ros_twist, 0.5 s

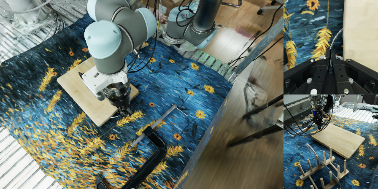R 565 89 36, 0 6 -100, -12 -99 -6, 6. Camera 737 296 655, -41 -28 -87, -61 79 3

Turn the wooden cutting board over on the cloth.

twist: {linear: {x: -0.001, y: -0.003, z: 0.212}, angular: {x: 0.63, y: -0.08, z: -0.01}}
gripper: {position: 0.000}
